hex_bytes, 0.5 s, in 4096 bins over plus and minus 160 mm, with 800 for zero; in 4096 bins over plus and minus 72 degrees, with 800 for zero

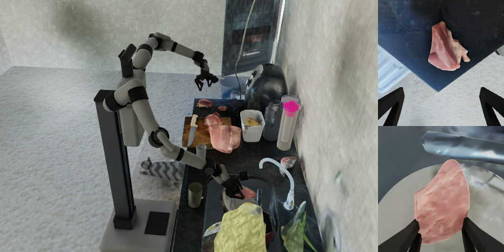R 269 1241 1198, 71 71 -5, -6 -1 -100, 42. L 107 1060 2012, 2 100 -1, -73 1 -68, 83. Camera 1339, 0 56 83, 100 0 0

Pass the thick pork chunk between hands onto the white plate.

84F8147EF7F98057FAFFF7F67FB808800800800104
